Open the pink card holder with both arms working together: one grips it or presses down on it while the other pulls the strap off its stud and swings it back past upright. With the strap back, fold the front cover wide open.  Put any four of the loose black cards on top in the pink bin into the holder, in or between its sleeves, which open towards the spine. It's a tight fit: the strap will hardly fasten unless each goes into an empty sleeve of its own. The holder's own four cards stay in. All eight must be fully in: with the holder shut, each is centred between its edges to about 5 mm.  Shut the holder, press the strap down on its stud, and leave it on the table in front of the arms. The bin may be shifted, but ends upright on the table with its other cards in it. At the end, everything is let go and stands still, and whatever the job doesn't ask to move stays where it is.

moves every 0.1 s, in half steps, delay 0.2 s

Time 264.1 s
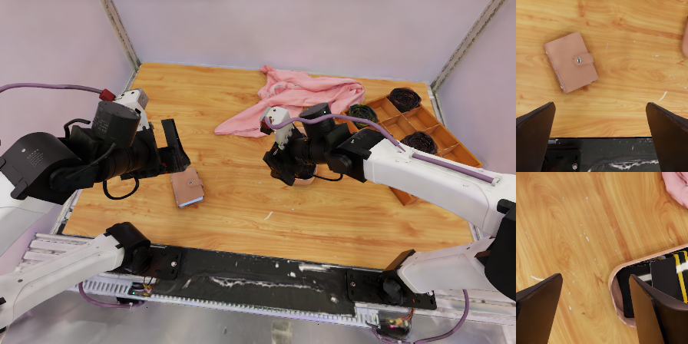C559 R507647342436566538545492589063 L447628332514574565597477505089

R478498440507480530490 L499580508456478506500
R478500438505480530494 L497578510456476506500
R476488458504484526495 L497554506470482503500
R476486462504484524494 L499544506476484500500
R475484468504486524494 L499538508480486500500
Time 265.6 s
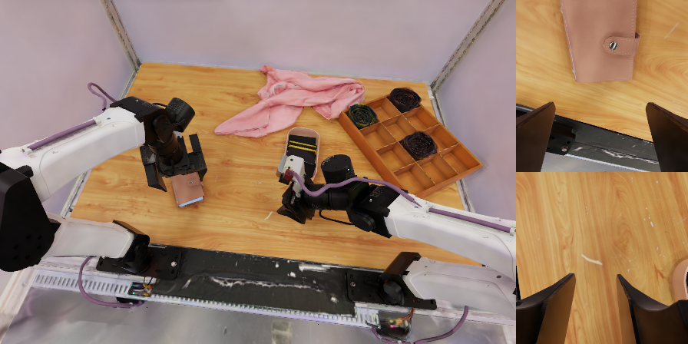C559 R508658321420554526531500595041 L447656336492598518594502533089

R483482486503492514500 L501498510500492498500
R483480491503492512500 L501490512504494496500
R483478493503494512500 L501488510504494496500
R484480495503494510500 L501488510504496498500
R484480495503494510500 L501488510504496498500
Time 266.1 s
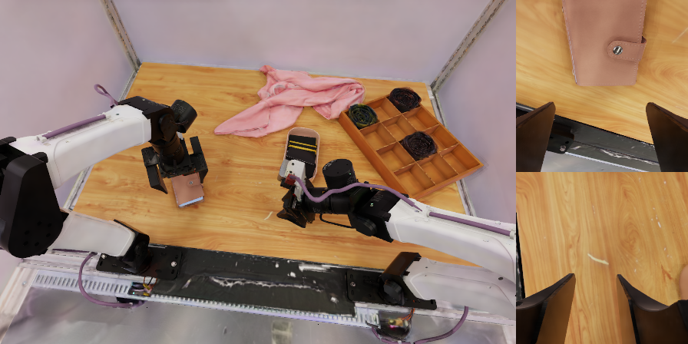C559 R508658319419553525529500596041 L447659336491599514594504535089

R486482495501496510500 L501488510504496498500
R490486497501496508500 L501490508
R496490498 L500494502
hold
hold
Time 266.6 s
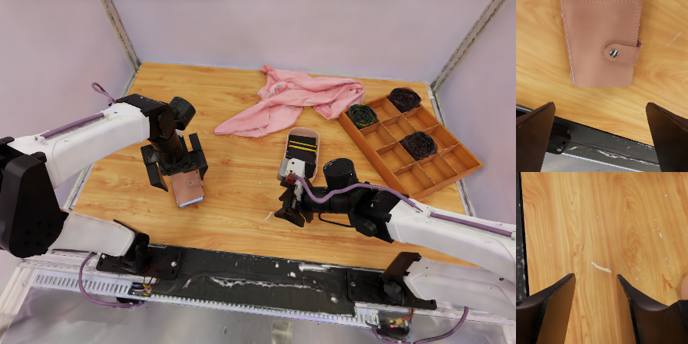C559 R506655319415548523527500596041 L447657337492599515593502537089

R502504500
R504506502
R504506502
R502504502
hold
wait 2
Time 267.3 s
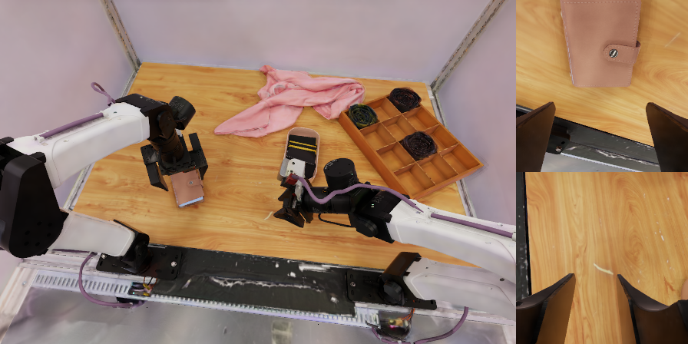C559 R506655318415548523526501597041 L447657337492598515593502537089

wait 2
L500528500
L500552500
L500556498
L500566498498498500500
L502562502
L502564502
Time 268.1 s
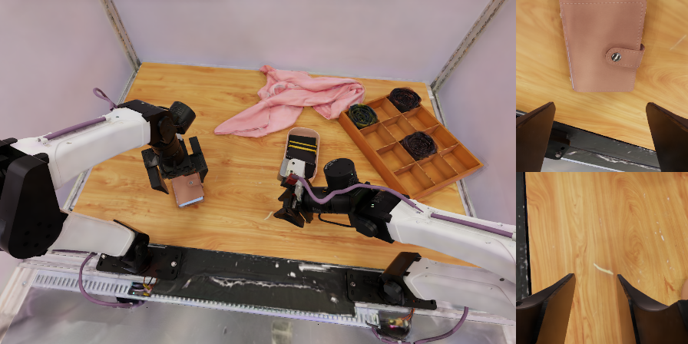C559 R506655318415548523526501597041 L447661337492598515593502537089

L500560502
L500550502
L500544502
L500540500
L498540498
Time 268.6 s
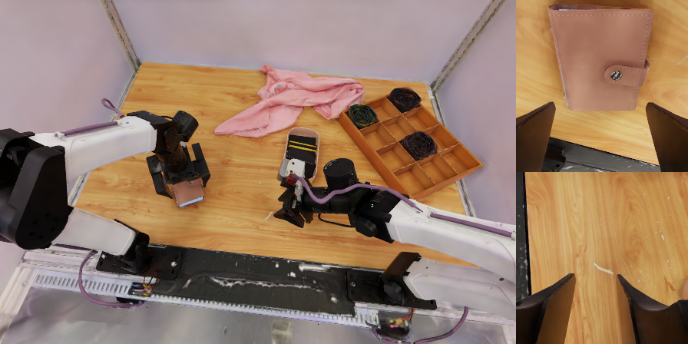C559 R506656318415548523526501596041 L447668337492598516593501537089

L498542496
L497542494
L497536492
L497530492496498502492
L495524492496500502492
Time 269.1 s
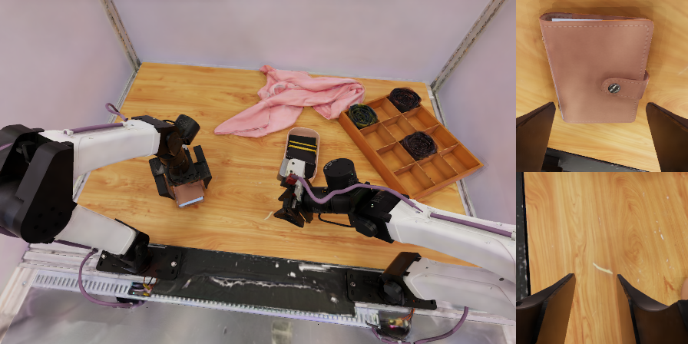C559 R506656318415548523527501596041 L447672338493598516593501538089

L495524492496500502492
L497524492
L497524492
L497520494
L498510496
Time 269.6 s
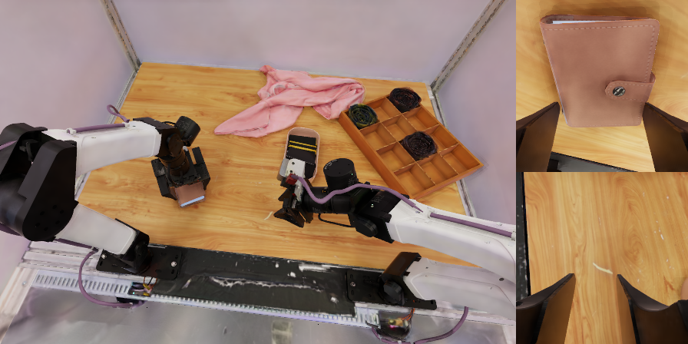C559 R506656318415548523527501596041 L447674337492598516593501538080

hold
L498502500500500500495
L498502500500500500495
hold
hold
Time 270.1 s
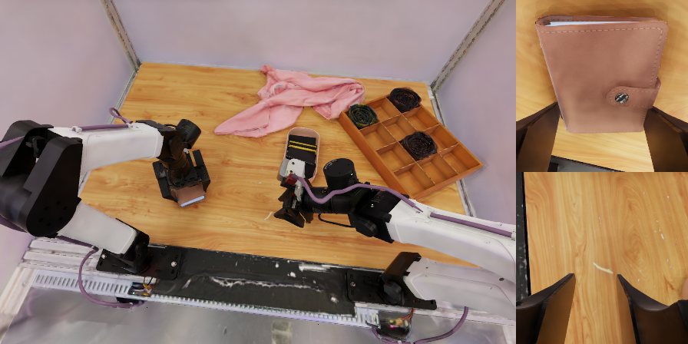C559 R506656318416548523527501596041 L447675337493599515593501538077

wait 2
L498502498500500502493
L498500498500500502493
L498500498500500502493
L498500500500498502495
L498500500500498502495
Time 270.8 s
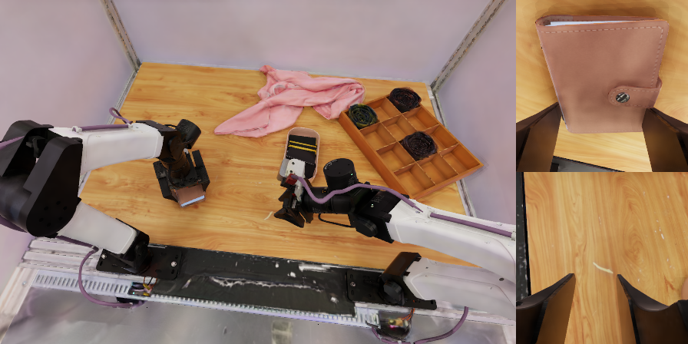C559 R506656318416548523527501596041 L447675337492599515593501537075

L498500500500498502495
L498500500500498502505
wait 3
L498486500
L498472500
L515458491500506502500
L533446485502516502500
L560448476504532500500
L578456473506542497500
L556468481504530498500
L558474481504532500500
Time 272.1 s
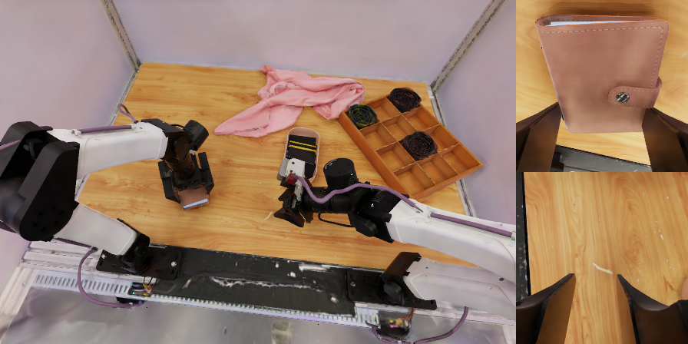C559 R506656318415548523527501596041 L454672333494599515597502524075

L564478478502536500500
L557478485502532500500
L566482480502538500500
L568484480502540498500
L559482485502534498500
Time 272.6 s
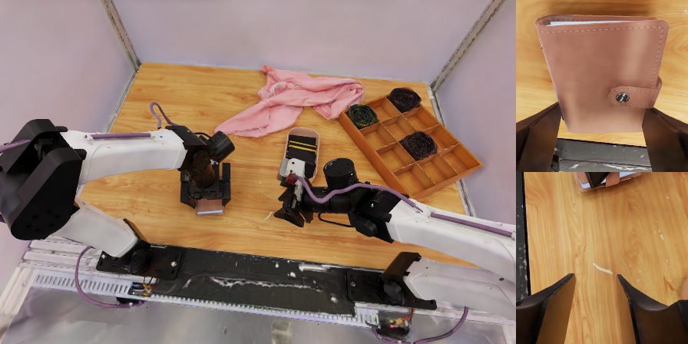C559 R506656318415548523527501596041 L464671327497599516600503503075

L565482484504538498500
L563482486504534496500
L565482488504536496500
L554482493504528496500
L544488498503520494500
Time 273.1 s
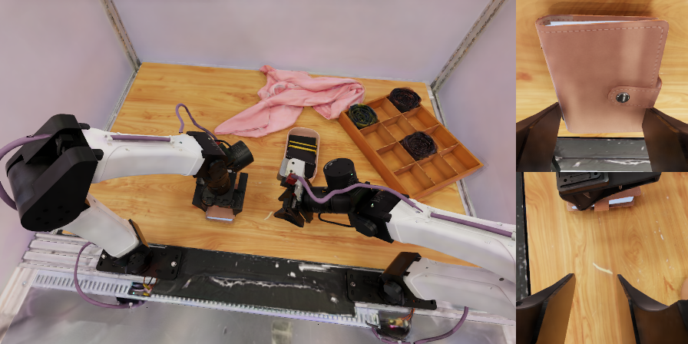C559 R506656318415548523527501596041 L473672322499599516598504481075

L538494501503514494500
L540498498503514494500
L540498498501514494500
L536494501503512494500
L531492505503508494500
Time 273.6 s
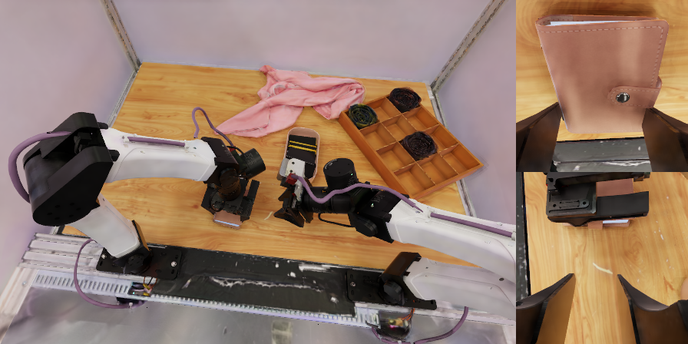C559 R506656318415548523527501596041 L477674320500599516596505472075

L529494507503506492500
L525498508503506494500
L525502508503506494500
L525502506503506494500
L525502508503504494500
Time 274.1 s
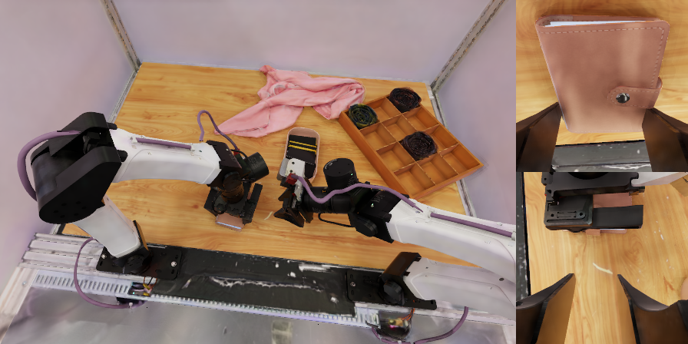C559 R506656318415548523527501596041 L478675319500599516595505471075

L523502508503504494500
L523502508503504494500
L525502508503504494500
L523502508503504494500
L525502508503504494500
L523502508503504494500
L523502508503504494514
L523502508503504494500
L525502508503504494500
L519498506501504494492
L510492503502504496491
L508490501500502498493
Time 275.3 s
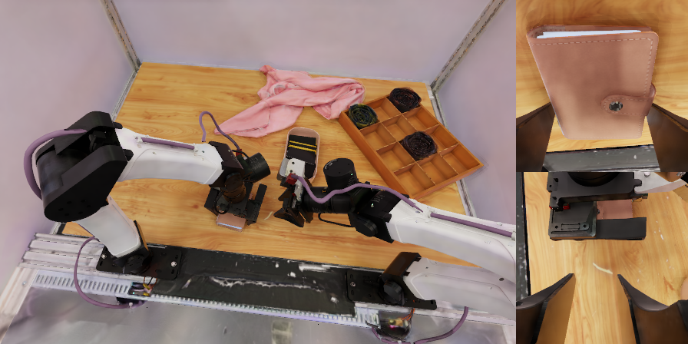C559 R506656318415548523527501596041 L480676320502599517595503470086

L508492501
L508492499
L506492499
L504494500500502498509
L502494500500500498509
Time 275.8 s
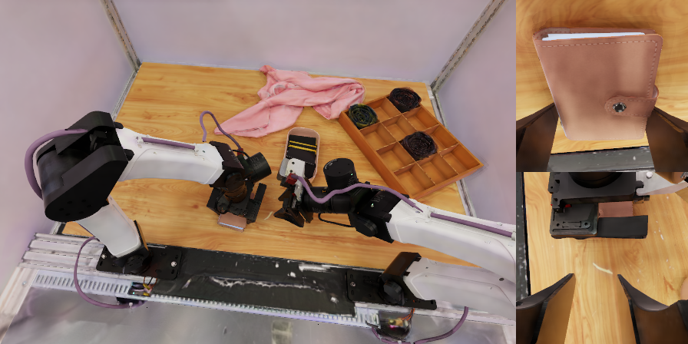C559 R506656318415548523527501596041 L481676320503598517595503469080

L500496498500500500507
hold
hold
L496498500
L496462500
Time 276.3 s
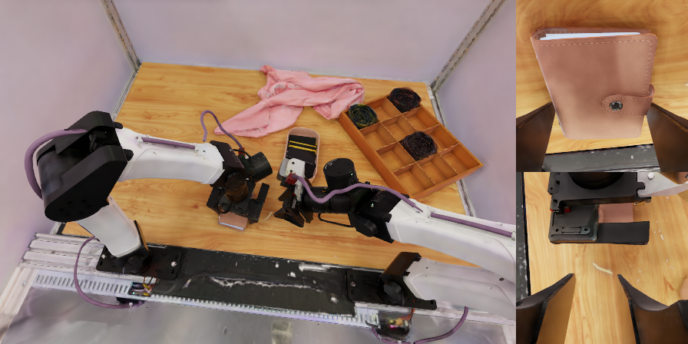C559 R506656318415548523527501596041 L481676320503598517595502469088

L496428500
L500426502509510493500
L498444502521520488500
L488474501527528488500
L484494503533532491500
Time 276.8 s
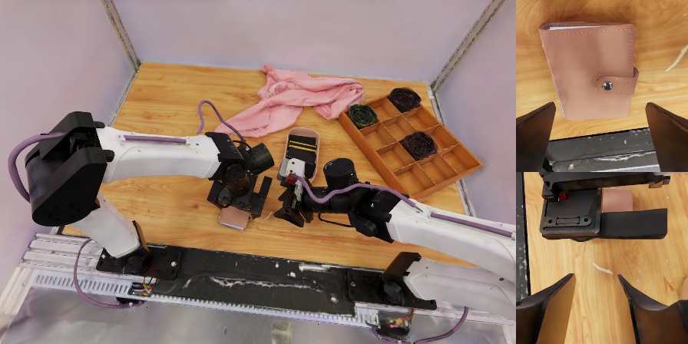C559 R506656318415548523527501596041 L484665321510597521594497466088

L489502513537532489496
L500498522541532484500
L507492528542532480495
L510490527544532478500
L513488529544534478500
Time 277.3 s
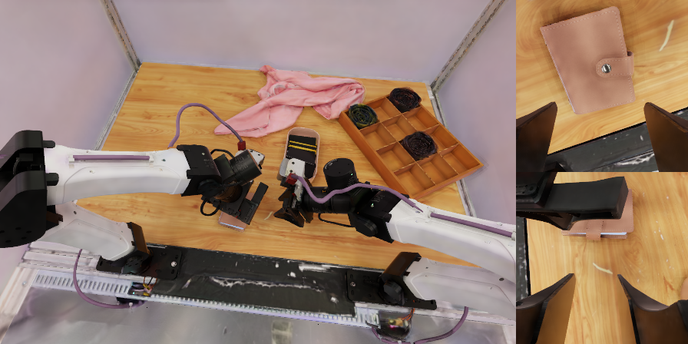C559 R506656318415548523527501596041 L481663320524591533585497447084

L514488527546534478500
L514492527538536474500
L514498525532538473500
L514500521526542472495
L516500519519546470495
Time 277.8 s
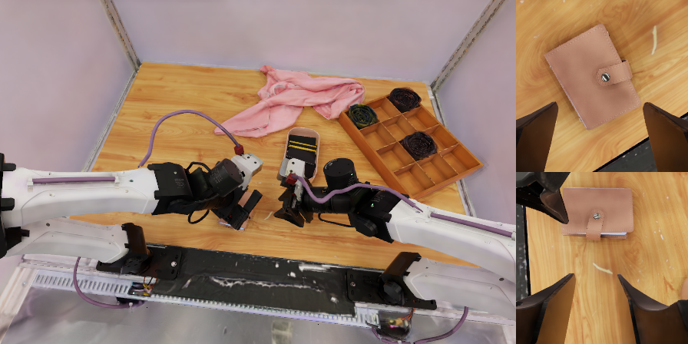C559 R506656318415548523527501596041 L481662321544578544571499430083

L519498512517550468495
L523498508517552466500
L524496504517554464500
L524496500517556464500
L524492500519556464500
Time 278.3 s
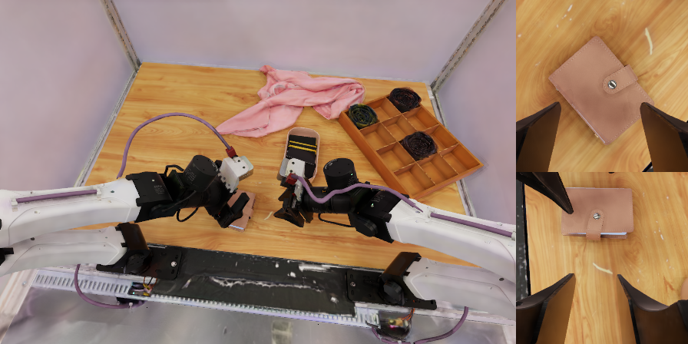C559 R506656318415548523527501596041 L480664324564568536552496415078

L524490496519558462500
L524490494519560462500
L519492492519560462500
L519494488519560464495
L517494484519562462495
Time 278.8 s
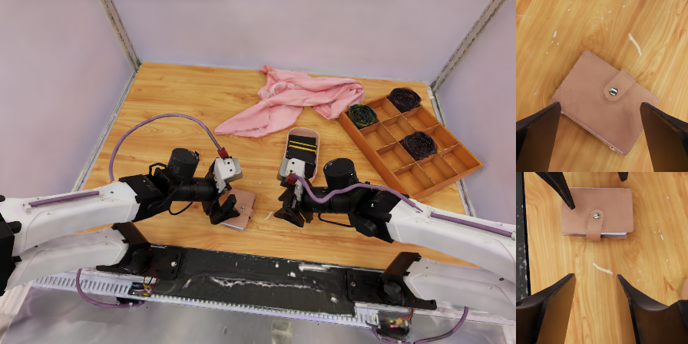C559 R506656318415548523527501596041 L481664326582553520527494404078

L516490482517548468500
L512490481514534477500
L511486483511522483500
L507492485507514487500
L503498488503510492500
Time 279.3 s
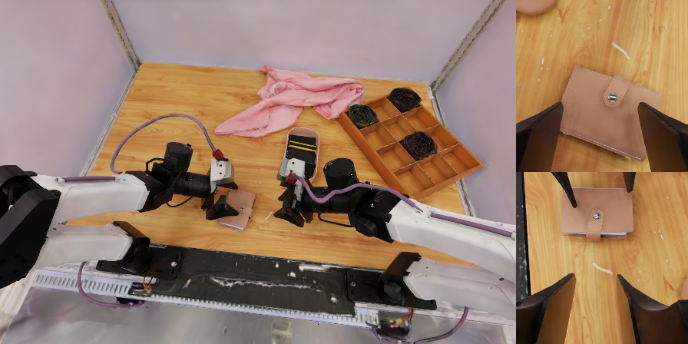C559 R506656318415548523527501596041 L482664326591541504505498400073

L501500490501508492500
L499504492500506496500
L497506494
L498504496
L498504498
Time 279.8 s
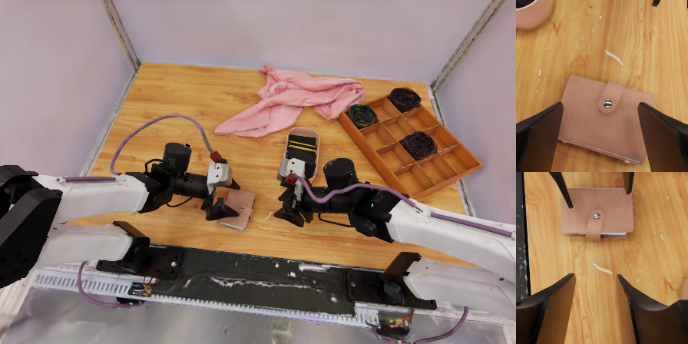C559 R506656318415548523527501596041 L483663325593537500500500400073

L498504500
hold
hold
hold
hold
R474510504 L498514498
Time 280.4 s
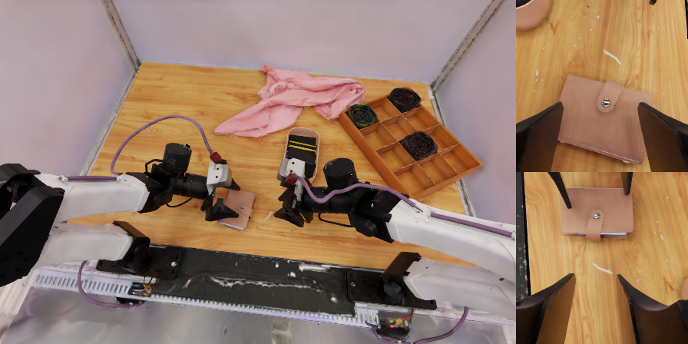C559 R506655318415548523527501596041 L483663324593537499500500400073

R448518507 L496526498
R425524513 L496536498
R414516522504504504500 L498534502
R422498531509508509500 L499528508508498495500
R431490536509510511500 L495532509508498497500
R441488535507510511500 L489544507
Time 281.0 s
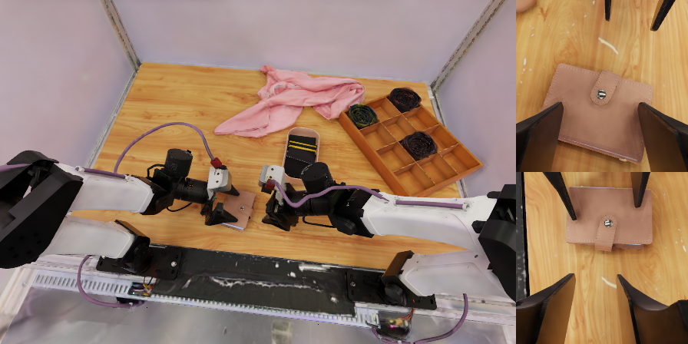C559 R495664318417553518523502597041 L482669324593537498499498400073

R443492531507508509500 L482554506499496506500
R442496527505506508500 L478566504497492510500
R446498523505506508500 L472576505497490516500
R460496520503506508500 L472576507498486522500
R475500514503506508500 L471576509499480528500
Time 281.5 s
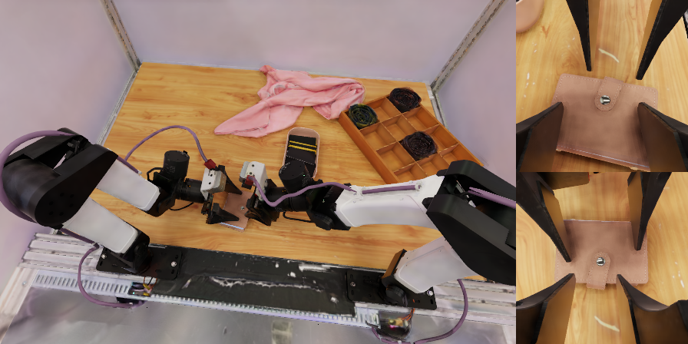C559 R486665322417552521525501597041 L483669324597524492492501400073

R485504511503504506500 L469576509497478534500
R487508509503504506500 L469578511495476537500
R489512507503504506500 L469578511493476539500
R490510505503504506500 L469578509493476537500
R492510505505504506500 L469578509493476537500
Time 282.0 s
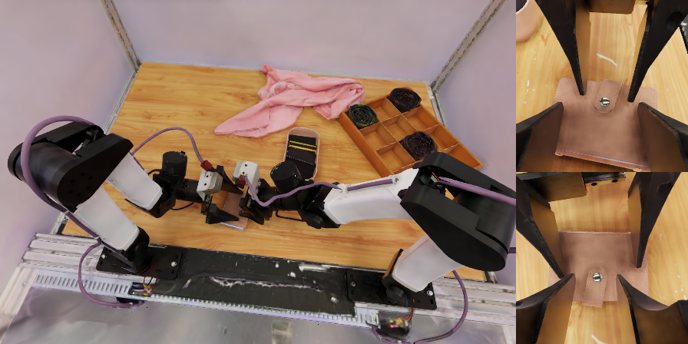C559 R483668324417551521526501597041 L483669324597520491490503401073

R494512503503504506500 L469578511493476539500
R496510500 L469578509493476539500
R500508498500502502480 L469578509493476539500
R504508496500502502480 L469578511493476537500
R503508494500502500475 L469578511493476537500
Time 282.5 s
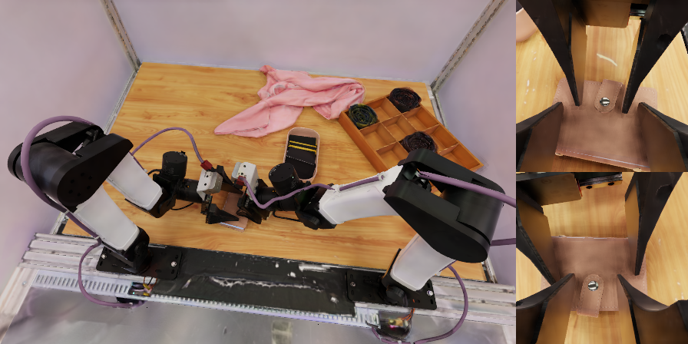C559 R482669325416549523526500597035 L483669324597520491490503401073

R506508497500504500488 L469578511493476539500
R506508499500504500491 L469578509493476539500
R506508499500504500492 L469578509493476537500
R506508499500504500492 L469578511493476539500
R506506499500504500482 L469578511493476539500
